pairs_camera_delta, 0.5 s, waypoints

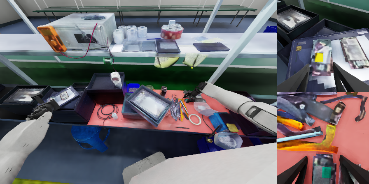R 497 81 919, -41 62 67, -1 -74 67, 61. L -618 86 621, -57 -19 80, 77 -46 44, 46. Base. Head -18 50. Camera 788, -1 -63 -78

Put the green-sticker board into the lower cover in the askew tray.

R: position x=-2 y=-1 z=+4 rotation rx=-0.2 ry=-0.4 rz=+0.5 grip=-30 | L: position x=+1 y=+8 z=+10 rotation rx=+0.1 ry=-0.6 rz=+0.7 grip=+12 | base forward=+0 left=+0 turn_left=+0.0
